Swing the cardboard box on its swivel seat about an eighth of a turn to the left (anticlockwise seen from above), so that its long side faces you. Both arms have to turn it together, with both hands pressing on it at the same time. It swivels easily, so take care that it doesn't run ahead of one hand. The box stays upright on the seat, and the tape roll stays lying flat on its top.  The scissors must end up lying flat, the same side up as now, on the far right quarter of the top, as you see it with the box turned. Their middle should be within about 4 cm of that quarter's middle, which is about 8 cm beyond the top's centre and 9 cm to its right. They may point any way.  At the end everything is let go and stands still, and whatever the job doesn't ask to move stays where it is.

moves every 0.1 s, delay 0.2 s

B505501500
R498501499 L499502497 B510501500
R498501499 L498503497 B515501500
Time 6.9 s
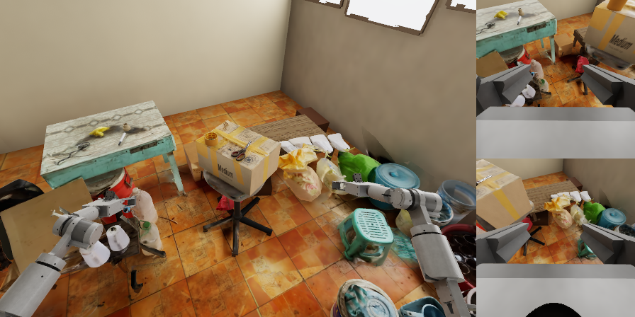C543 R617691415500568574600501498076e620643276 L382700404499565576600500501075e381645262 E500543

L499502498 B518502500
R498501499 L499501499 B519502500
R498501499 L499502498 B519503500
L499501499 B520503500
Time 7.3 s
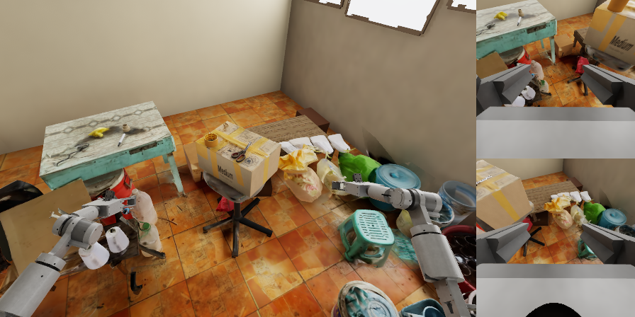C543 R617691415500568574600501498076e620643276 L382700404499565576600500501075e381645262 E500543

L499500500 B520503500
B520503500
B520503500
B519503500
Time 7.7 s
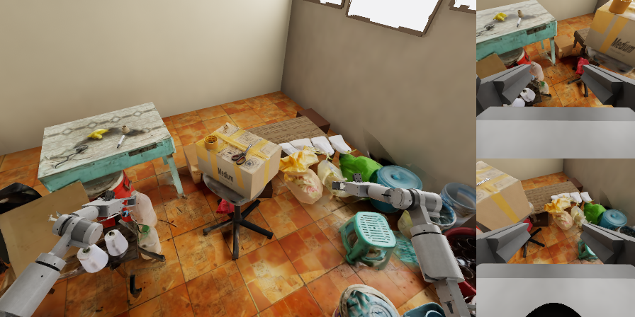C543 R617691415500568574600501498076e620643275 L382700404499565576600500501075e381645262 E500543

B519503500
B519503500
B520503500
B520503500
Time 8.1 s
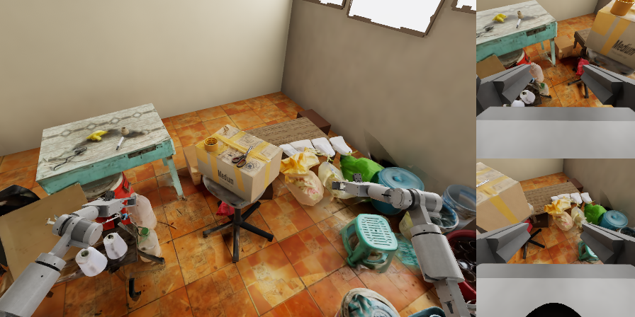C543 R617691415500568574600501498076e620643276 L382700404499565576600500501075e381645262 E500543

B520503500
B520502500
B520502500
B519502500
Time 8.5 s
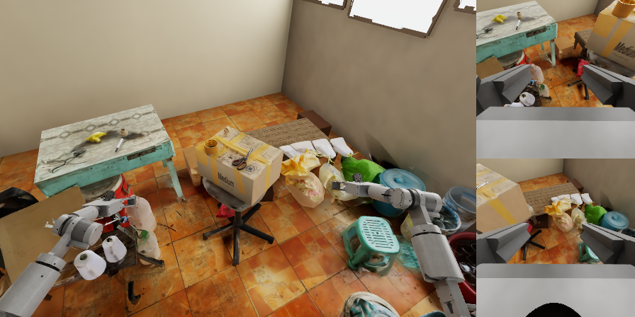C543 R617691415500568574600501498076e620643276 L382700404499565576600500501075e381645262 E500543

B519503500
B519503500
B520503500
B520503500
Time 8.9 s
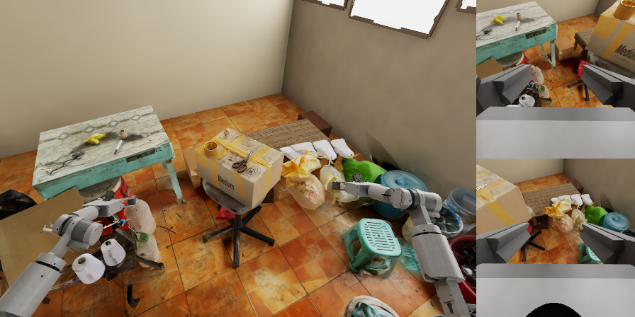C543 R617691415500568574600501498076e620643276 L382700404499565576600500501075e381645262 E500543

B520503500
B520503500
B520503500
B519503500
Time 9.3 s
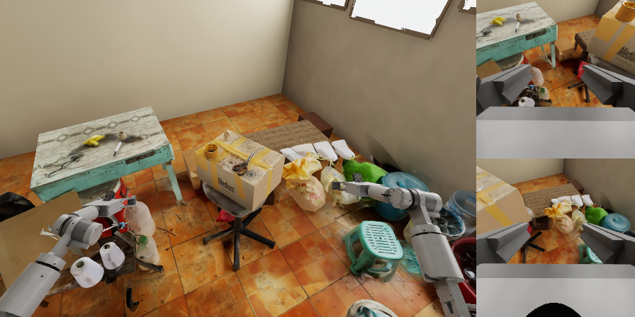C543 R617691415500568574600501498076e620643276 L382700404499565576600500501075e381645262 E500543

B519503500
B519503500
B520503500
B520503500
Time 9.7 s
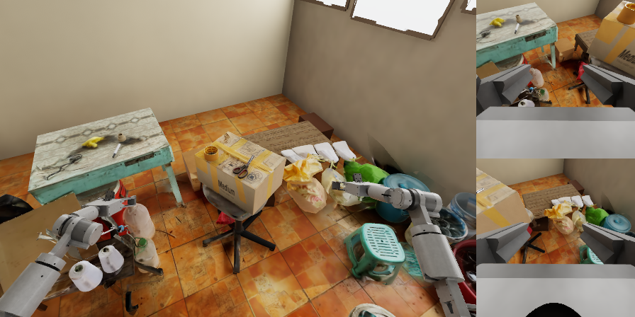C543 R617691415500568574600501498076e620643276 L382700404499565576600500501075e381645262 E500543

B520503500
B520503500
B520503500
B520503500
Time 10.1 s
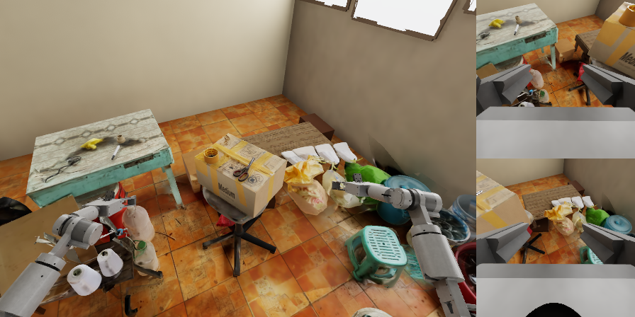C543 R617691415500568574600501498076e620643276 L382700404499565576600500501075e381645262 E500543

B519502500
B519502500
B519502500
B519503500
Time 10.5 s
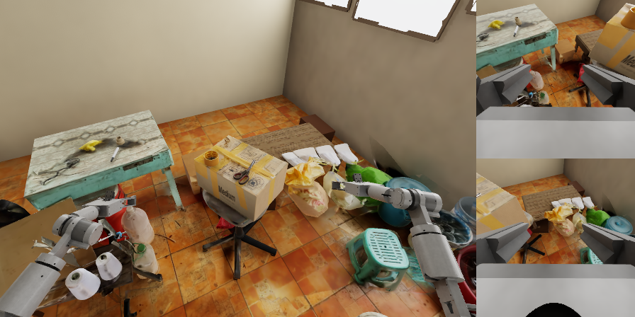C543 R617691415500568574600501498076e620643276 L382700404499565576600500501075e381645262 E500543

B520503500
B520503500
B520503500
B520503500
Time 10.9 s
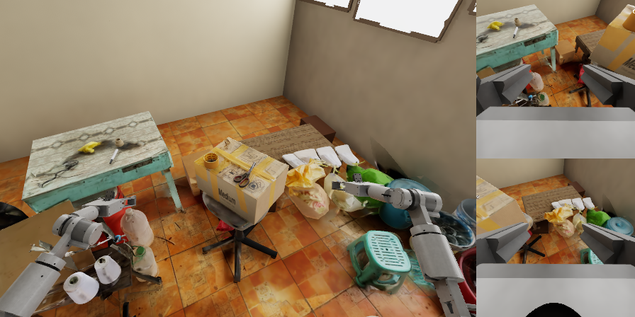C543 R617691415500568574600501498076e620643276 L382700404499565576600500501075e381645262 E500543

B520503500
B520503500
B520503500
B519503500
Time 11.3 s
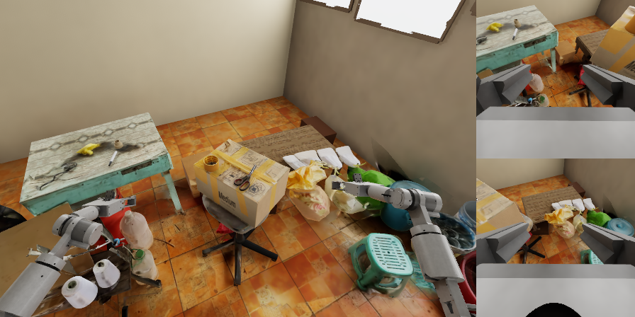C543 R617691415500568574600501498076e620643276 L382700404499565576600500501075e381645262 E500543

B519503500
B519503500
B519503500
B520503500
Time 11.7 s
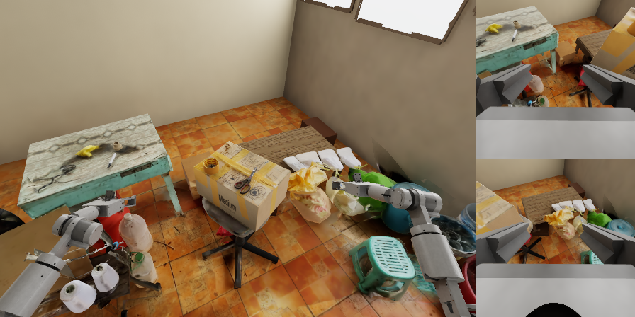C543 R617691415500568574600501498076e620643276 L382700404499565576600500501075e381645262 E500543

B520503500
B520503500
B520503500
B520502500
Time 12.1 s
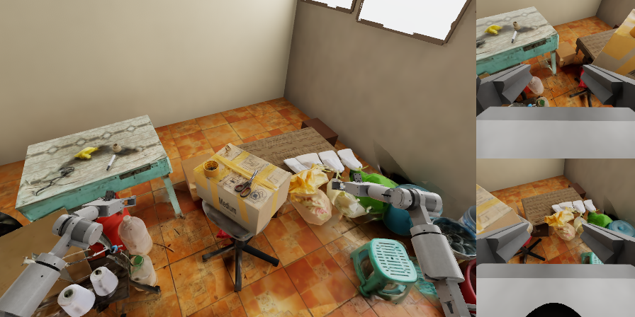C543 R617691415500568574600501498076e620643276 L382700404499565576600500501075e381645262 E500543

B520502500
B519502500
B519503500
B519503500
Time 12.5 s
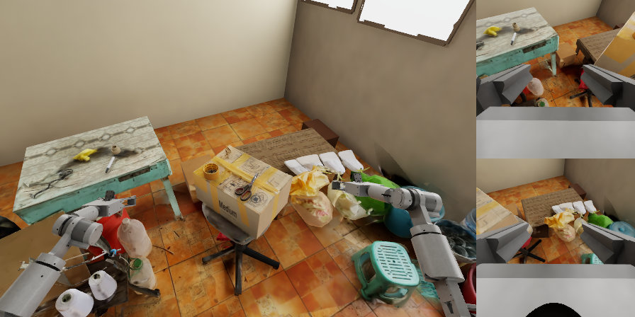C543 R617691415500568574600501498076e620643275 L382700404499565576600500501075e381645262 E500543

B520503500
B520503500
B520503500
B520503500
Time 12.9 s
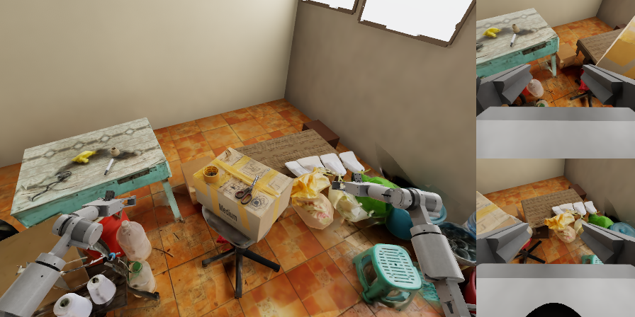C543 R617691415500568574600501498076e620643276 L382700404499565576600500501075e381645262 E500543

B520503500
B520503500
B519503500
B519503500
